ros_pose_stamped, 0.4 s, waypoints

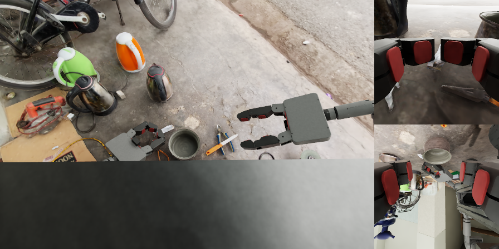R 426 -246 255, 1 85 -53, -100 2 1, 106. L 532 145 40, 67 -66 -34, -71 -70 -5, 1. Base. Camera 139 1 967, 41 -1 -91, -1 -100 0
right_pose: {position: {x: 0.4259, y: -0.2464, z: 0.2546}, orientation: {x: -0.612, y: 0.624, z: 0.342, w: 0.344}}
right_gripper: {position: 0.1060}
left_pose: {position: {x: 0.5321, y: 0.1447, z: 0.0404}, orientation: {x: 0.747, y: -0.330, z: 0.540, w: 0.202}}
left_gripper: {position: 0.0012}
base: {forward: 0.0000, left: 0.0000, turn_left: 0.000}

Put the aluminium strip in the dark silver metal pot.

left_pose: {position: {x: 0.5299, y: 0.1363, z: 0.1218}, orientation: {x: 0.752, y: -0.364, z: 0.507, w: 0.212}}
left_gripper: {position: 0.0000}
base: {forward: 0.0000, left: 0.0000, turn_left: -0.001}
